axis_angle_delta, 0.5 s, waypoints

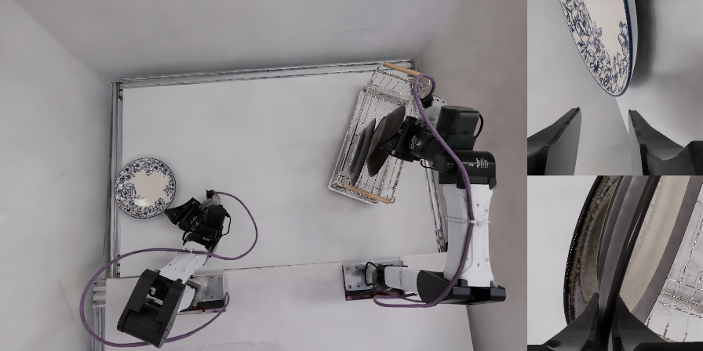R 383 -289 294, 55 20 -81, -19 -92 -35, 6. L 256 358 68, 59 66 -46, -32 -32 -89, 32. Camera 194 55 1031, 17 -1 -98, -7 -100 0

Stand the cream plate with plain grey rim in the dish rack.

right position: -1.3 0.0 -0.9; rotation: -0.80 0.33 0.50 0.4; gripper: 0.0
left rotation: -0.96 -0.29 -0.01 0.5; gripper: 3.1
